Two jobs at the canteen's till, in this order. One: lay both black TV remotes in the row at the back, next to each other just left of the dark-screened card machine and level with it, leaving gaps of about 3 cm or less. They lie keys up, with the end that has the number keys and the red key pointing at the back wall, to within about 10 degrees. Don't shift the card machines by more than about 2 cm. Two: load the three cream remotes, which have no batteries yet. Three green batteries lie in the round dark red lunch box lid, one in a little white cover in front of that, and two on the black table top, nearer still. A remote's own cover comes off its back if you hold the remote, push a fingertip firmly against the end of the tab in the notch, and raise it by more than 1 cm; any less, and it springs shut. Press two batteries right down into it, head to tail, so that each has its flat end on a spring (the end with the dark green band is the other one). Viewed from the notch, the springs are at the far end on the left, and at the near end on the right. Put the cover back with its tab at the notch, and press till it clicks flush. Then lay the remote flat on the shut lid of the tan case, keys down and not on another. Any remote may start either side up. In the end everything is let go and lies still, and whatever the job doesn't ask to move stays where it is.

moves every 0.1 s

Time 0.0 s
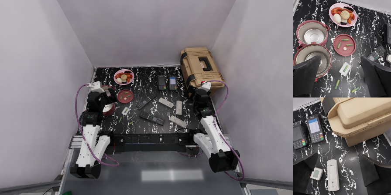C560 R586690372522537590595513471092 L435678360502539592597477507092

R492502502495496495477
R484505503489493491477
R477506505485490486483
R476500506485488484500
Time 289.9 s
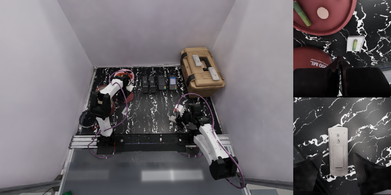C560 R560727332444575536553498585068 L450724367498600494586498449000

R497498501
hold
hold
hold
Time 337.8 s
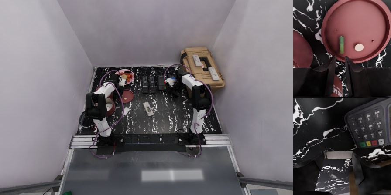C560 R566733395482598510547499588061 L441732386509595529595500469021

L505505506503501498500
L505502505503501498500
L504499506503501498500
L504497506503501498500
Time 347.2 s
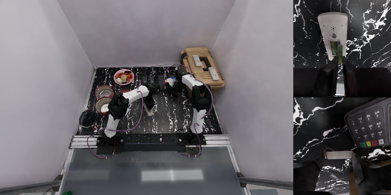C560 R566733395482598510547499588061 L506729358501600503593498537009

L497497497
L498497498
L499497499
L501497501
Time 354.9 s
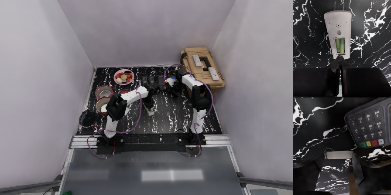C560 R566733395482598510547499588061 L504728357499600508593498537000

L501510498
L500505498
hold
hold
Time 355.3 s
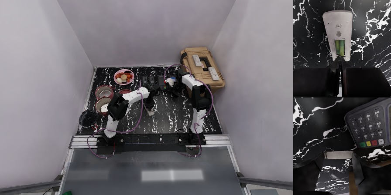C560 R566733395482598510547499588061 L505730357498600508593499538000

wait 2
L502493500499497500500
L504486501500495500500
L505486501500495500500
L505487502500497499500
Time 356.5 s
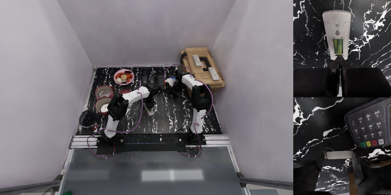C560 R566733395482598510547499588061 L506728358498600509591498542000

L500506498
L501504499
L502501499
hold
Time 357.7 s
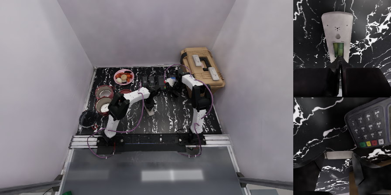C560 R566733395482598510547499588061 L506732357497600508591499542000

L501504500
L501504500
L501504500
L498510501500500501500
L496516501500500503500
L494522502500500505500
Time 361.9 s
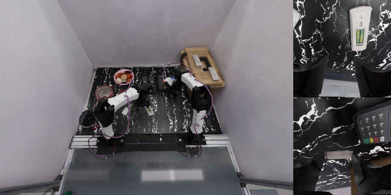C560 R561726391483598506541501591061 L489717352500599516596495527060

R459468476503481500500 L459469504513519500500
R459474475503481500500 L459468505513519500500
R472482481502486500500 L470475505511515500500
R473486479501487500500 L470474506511515501500
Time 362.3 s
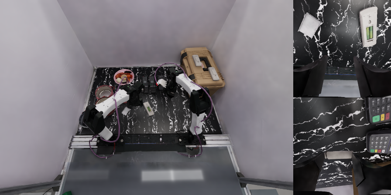C560 R549720385481598506524499597061 L479710352504597524599493513060

R472489477501486499500 L468474505511515502500
R466489473501484499500 L462471505512517502500
R472490476501486499500 L468474505510513501500
R472491475501486499500 L468473504510514502500
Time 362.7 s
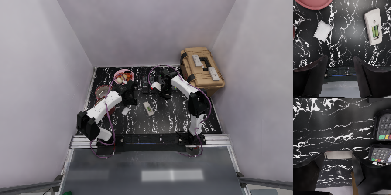C560 R539718380481598504512499599061 L470704353506595531600492503060

R474493475500486499500 L467475503509516503500
R470494473501485499500 L461473502510517503500
R476494477501487499500 L469477500508514502500
R473494476501486500500 L472485499508516502500
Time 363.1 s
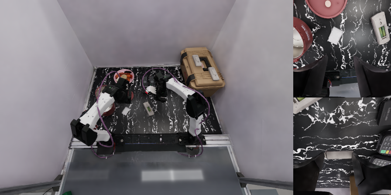C560 R530718374480598501499499600061 L460697355507592540600495494060

R474495477501486500500 L473495500508517503500
R469495474501485500500 L469500502509518503500
R475495479501487500500 L478495505510515501500
R472497478502486500500 L491490508510512500500
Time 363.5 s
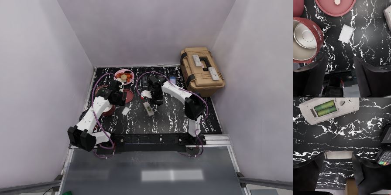C560 R520718366481598498484499599061 L450699354508591541598500482060

R470499480502486501500 L502489509508510499500
R465501479502484501500 L504491507506507498500
R471501485502487501500 L503492506505505498500
R470507487502487501500 L503492505505504498500
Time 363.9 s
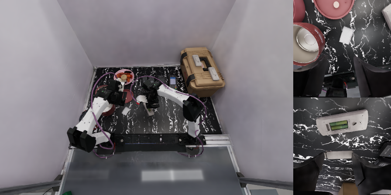C560 R512718360481598496473498596061 L450698355509590543597501477060

R475514491502488501500 L502493505504503498500
R475517492502488501500 L501494504504502498500
R476517493502489502500 L500495502
R479515492501489501500 L500497501
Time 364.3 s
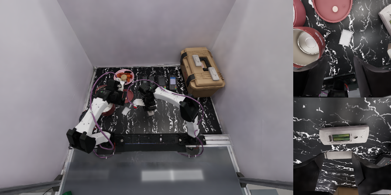C560 R505721356480598495463497593061 L450697356512588546597500474060

R485512495501492501500
R491513497500495500500
R494514498500496501500
R496515498500497500500
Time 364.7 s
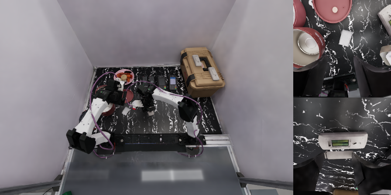C560 R503723356480598495460496591061 L451696356513588547597500474060

R497517497
R498518497
R498519497
R498517496
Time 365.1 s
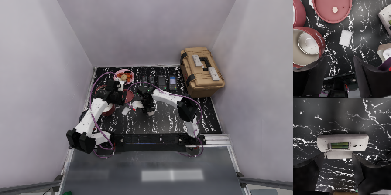C560 R503726356479598495460496591061 L450696356513588547597500474060

R498513496
R498510497
R498509496
R499509496
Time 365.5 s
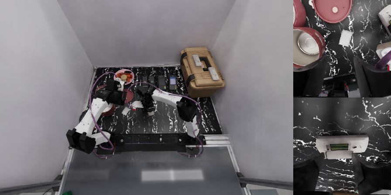C560 R503727356479598496459495591061 L450696356513588547597500474060

R499509496
R500508496
R500506497
R500502499
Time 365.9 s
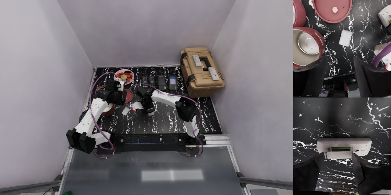C560 R503729355481598495458497590061 L450696356513588547597500474060

hold
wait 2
R500500500501501501500
R500501501502501502500
hold
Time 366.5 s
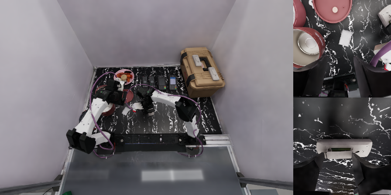C560 R503730355480598495457496590061 L450696356513588547597500474060

R499498501
R499495502
R500495501
R500496500
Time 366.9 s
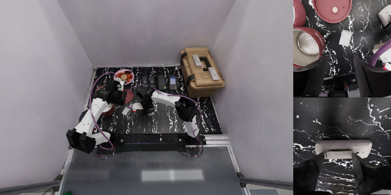C560 R502731355480598495457495590061 L450696356513588547597500474060

R501496500
R501497500
R502497500
R502498500
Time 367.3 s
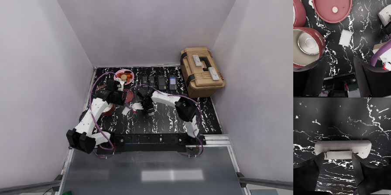C560 R502731356479598496457495590061 L450696356513588547597500474060

R501499500
R501500500
R501501500
R501502500
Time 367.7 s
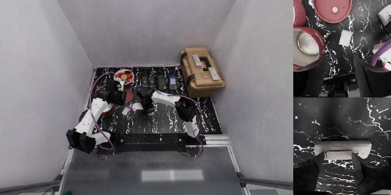C560 R502732356479598496457494590061 L450696356513588546597500474060

R501503500
R501503500
R501503501
R501503501
R501503501
R501502501
R501502501
R501502501
R501502501
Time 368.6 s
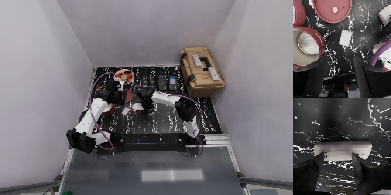C560 R502732356478598496457494590061 L450696356513588546597500474060

R501502500
R501502500
R501502500
R500502501
R501502501500501499514
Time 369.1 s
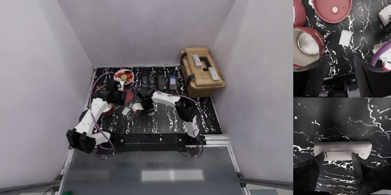C560 R502732356478598496457494590062 L450696356513588546597500474060

R501502501500501499512
R500502501500501499509
R501502500
hold
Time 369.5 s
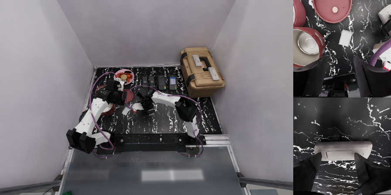C560 R502732356478598497458494590073 L450696356513588546597500474060

hold
R501490501497500498500
R501478502494501497500
R500478502494501497500
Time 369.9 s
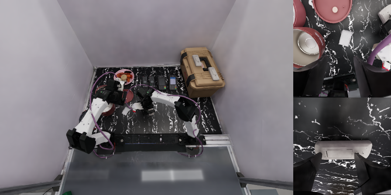C560 R502730356480598495458496591073 L450696356513588546597500474060

R500481500495500499500
R504490497496500499500
R505494497496500499500
R502494498
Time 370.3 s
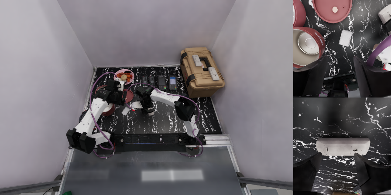C560 R502728356482598493458499591073 L450696356513588546597500474060

R500494500
R499494501
R498495501
R498498500
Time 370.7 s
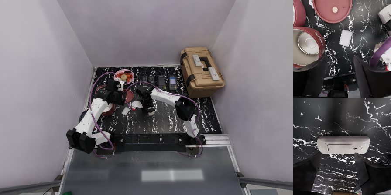C560 R502727356482598492459500591073 L450696356513588546597500474060

hold
hold
hold
hold
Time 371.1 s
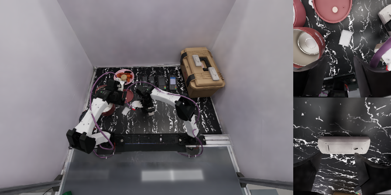C560 R502727356481598491459500591073 L450696356513588546597500474060

R499500501501499500460
R499500500501500500460
R499500500500500500464
R499500500500500500490
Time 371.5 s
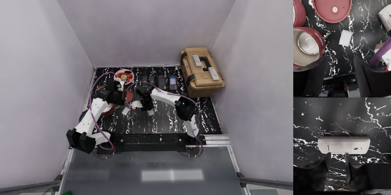C560 R502727356481598491459500591028 L450696356513588546597500474060

R499500500500500500494
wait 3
R500503501
R500507501
R500511501
R499514502
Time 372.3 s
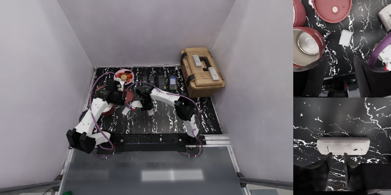C560 R502728356481598491459500591025 L450696356513588546597500474060

R500516502
R501518501
R503515499
R504512499
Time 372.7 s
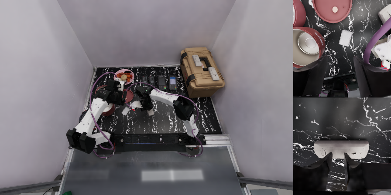C560 R501730357481598492459500591025 L450696356513588546597500474060

R504508499
R504507499
R508513495498500498500
R511518493497500496500
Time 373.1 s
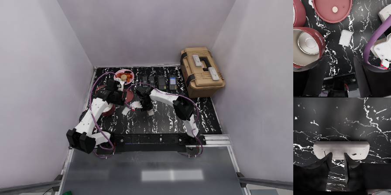C560 R501731357481598492459500591025 L450696356513588546597500474060

R512519491496500495500
R510516493496500496500
R512519491495500495500
R513521490494500494500
R515523489494500493500
R516525487493500492500
R517528486492500492500
R519530485492500491500
R519529485492500491500
R518529485492500491500
R518529485492500491500
R518529485492500491500
R518529485492500491500
R518529485492500491500
R518529485492500491500
R518529485492500491500
R519529485492500491500
R518529485492500491500
R514516489494500493500
R509503493496500495500
R505491496498500498500
R499478500500500500500
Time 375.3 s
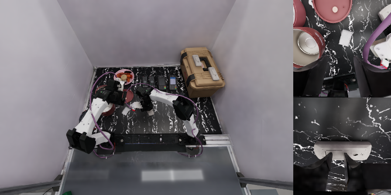C560 R502731356482598491458501591025 L450696356513588546597500474060

R498468501
R497461502
R501470499
R505482496
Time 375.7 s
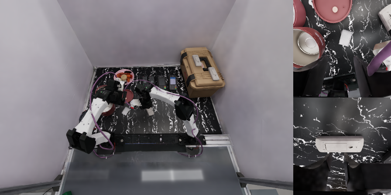C560 R500723357481598492458500591025 L450696356513588546597500474060

R507490495501508499540
R505490498504516500540
R503490500506523502532
R503489503509527503506
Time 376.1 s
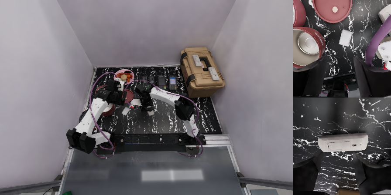C560 R502725357483598493469501595067 L450696356513588546597500474060

R501487505510529505500
R499485506512530506500
R498486507512530507500
R498487507512531508500
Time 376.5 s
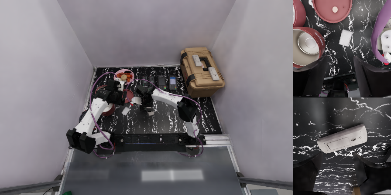C560 R503724357481598503491495599068 L450696356513588546597500474060

R497488508511531509500
R497488509511531510500
R496487509512530511500
R496487509512530512500
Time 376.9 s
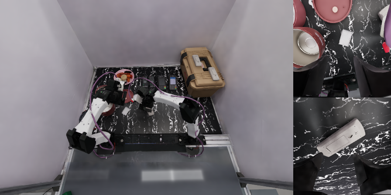C560 R503725358479596516521488597068 L450696356513588546597500474060

R495486509512530513500
R494486510512530514500
R495486510512530515500
R495486510512530515500
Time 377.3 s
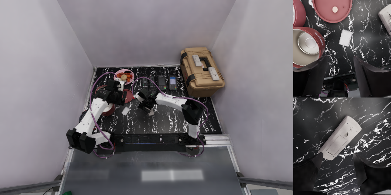C560 R503725358477594526542485590068 L450696356513588546597500474060

R495486510512530517500
R494485512512530518500
R494485512512530519500
R494484512513529519500
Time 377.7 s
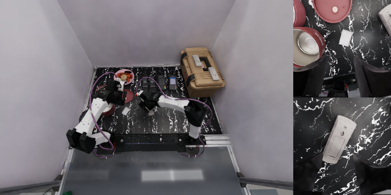C560 R504726359476590537564486575068 L450696356513588546597500474060

R493484512513529520500
R494484512513528521500
R494484513513528522500
R494483513513528523500
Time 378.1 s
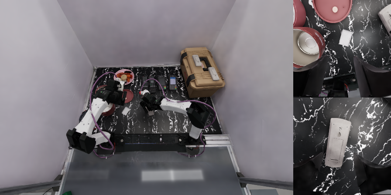C560 R504726359475584548581491558068 L450696356513588546597500474060

R493486513512522519500
R492488512510515514500
R493490511509510510500
R495493510508507508500
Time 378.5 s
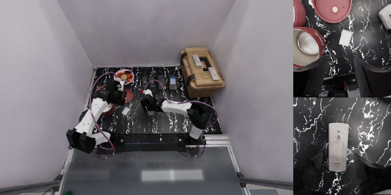C560 R503727360473579555589499545068 L450696356513588546597500474060

R497497508507506506500
R498499507506505505500
R497497507506504504500
R498496507506504503500
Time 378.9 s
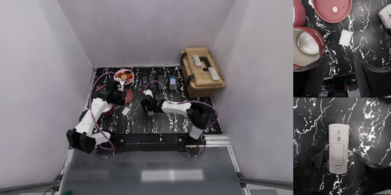C560 R503728361472578557590500544068 L450696356513588546597500474060

R499496507505504503500
R500496506505504502500
R500497506505504502500
R500497505505504502500
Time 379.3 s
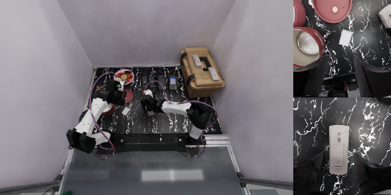C560 R502728361472577558590500544068 L450696356513588546597500474060

R500497505504504502500
R500496504503503502500
R499496503
R500497501
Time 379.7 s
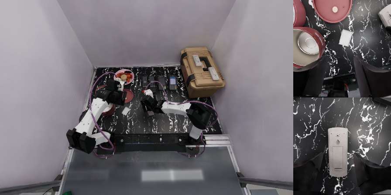C560 R502727362473575561591500541068 L450697356513588546597500474060

R500498500
hold
R500498499
R500498499
R500498499
R500498499
R500498499
R500498499
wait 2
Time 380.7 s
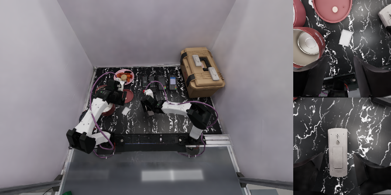C560 R502727362472574562591500540068 L450697356513588546597500474060

hold
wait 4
R499507499
R499513498
R499513498
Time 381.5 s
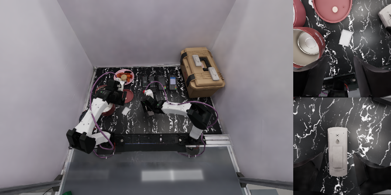C560 R503728362473574561591500541068 L450697356513588546597500474060

R498515500
R496514502
R495515503
R496515503
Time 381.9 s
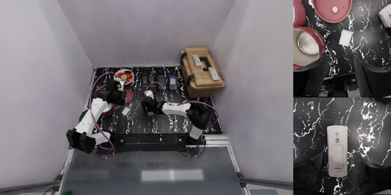C560 R503729361472574561591500541068 L450697356513588546597500474060

R496516502
R497517502
R497519502
R497519502
